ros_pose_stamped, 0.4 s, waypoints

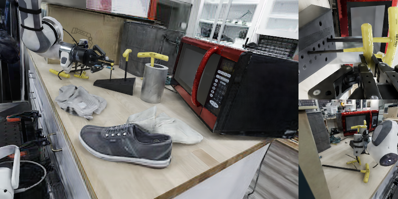R 517 103 119, 78 -62 -7, 1 -9 100, 13. Camera 141 -653 306, 60 71 -37, 79 -59 17
pose: {position: {x: 0.5172, y: 0.1028, z: 0.1192}, orientation: {x: 0.668, y: 0.295, z: 0.315, w: 0.606}}
gripper: {position: 0.0134}

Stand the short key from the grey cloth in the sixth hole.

pose: {position: {x: 0.5135, y: 0.1004, z: 0.1169}, orientation: {x: 0.672, y: 0.298, z: 0.316, w: 0.599}}
gripper: {position: 0.0005}
